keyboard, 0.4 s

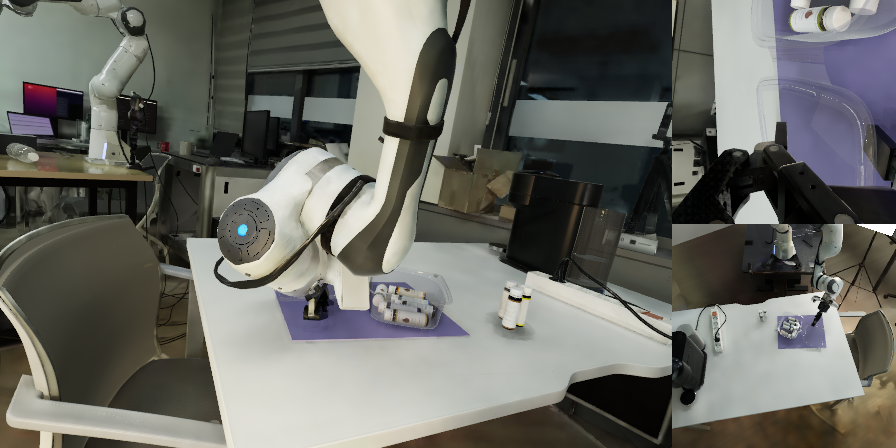R 20 251 669, 30 45 84, 6 87 -49, 60. Camera 302, 3 20 98, 99 -13 0

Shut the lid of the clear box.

> d2 r24 s2 i4 e7 j13 x1
